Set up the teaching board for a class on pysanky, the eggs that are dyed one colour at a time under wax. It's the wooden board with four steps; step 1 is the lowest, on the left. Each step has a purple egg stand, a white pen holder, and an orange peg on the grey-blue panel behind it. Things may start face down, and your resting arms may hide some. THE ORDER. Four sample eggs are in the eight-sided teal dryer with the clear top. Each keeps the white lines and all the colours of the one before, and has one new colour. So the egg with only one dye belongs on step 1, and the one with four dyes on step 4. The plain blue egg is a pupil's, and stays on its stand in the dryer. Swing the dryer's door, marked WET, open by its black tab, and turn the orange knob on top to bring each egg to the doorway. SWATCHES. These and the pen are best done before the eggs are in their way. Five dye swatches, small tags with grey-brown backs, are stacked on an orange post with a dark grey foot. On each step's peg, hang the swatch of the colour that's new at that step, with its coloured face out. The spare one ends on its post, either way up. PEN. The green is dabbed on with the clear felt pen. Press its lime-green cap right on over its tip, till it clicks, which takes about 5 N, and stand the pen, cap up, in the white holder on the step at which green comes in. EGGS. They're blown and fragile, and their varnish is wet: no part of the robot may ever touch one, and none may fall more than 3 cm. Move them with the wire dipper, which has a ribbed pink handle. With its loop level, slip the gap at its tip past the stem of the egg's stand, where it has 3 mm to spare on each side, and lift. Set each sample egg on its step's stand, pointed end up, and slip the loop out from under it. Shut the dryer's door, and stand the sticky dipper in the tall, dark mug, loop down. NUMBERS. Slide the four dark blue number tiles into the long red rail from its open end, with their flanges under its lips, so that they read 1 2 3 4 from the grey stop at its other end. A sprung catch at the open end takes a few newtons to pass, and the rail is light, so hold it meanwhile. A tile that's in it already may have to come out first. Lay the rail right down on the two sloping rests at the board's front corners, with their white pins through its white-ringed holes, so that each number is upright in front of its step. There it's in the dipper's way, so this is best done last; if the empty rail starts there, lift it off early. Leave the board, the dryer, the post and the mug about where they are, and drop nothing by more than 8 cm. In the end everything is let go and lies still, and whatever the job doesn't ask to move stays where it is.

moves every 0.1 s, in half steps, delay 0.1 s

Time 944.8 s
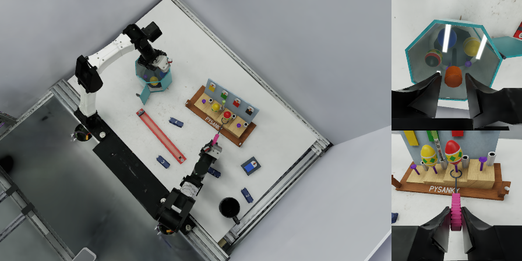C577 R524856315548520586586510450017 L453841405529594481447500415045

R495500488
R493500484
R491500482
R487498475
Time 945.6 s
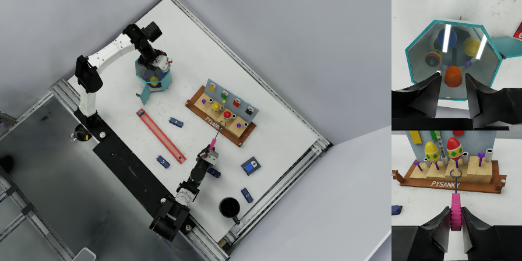C577 R520854309548517586586510450017 L453841405529594481447500415045

R487502473
R489510475492500506490
R487514473492500506490
R491512480494500506490
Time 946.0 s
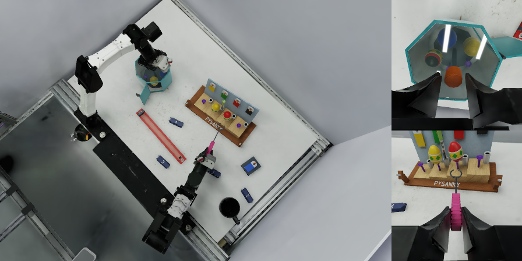C577 R518851306548515586586510450017 L453841405529594481447500415045

R493516482492500506490
R495520484492498506490
R493514482492498506490
R493510484494498506490
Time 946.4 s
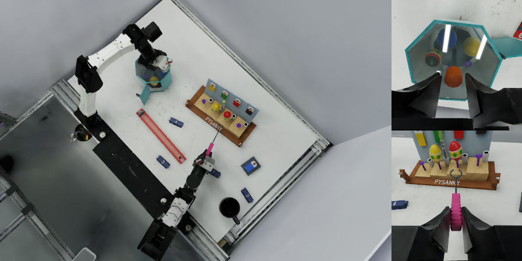C577 R517850304548516586586510450017 L453841405529594481447500415045

R493510488494498506490
R493514490494498506490
R494520492492498506490
R496520494494498506490
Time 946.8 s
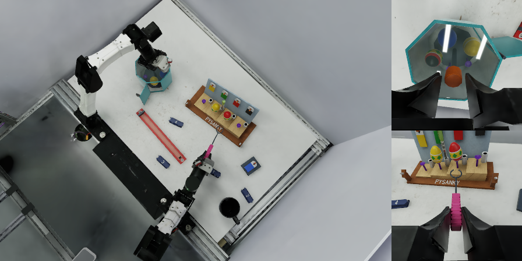C577 R516848302548515586586510450017 L453841405529594482447500415045

R498518496494498504490
R498516498496498504490
R500514498496498504490
R500512498
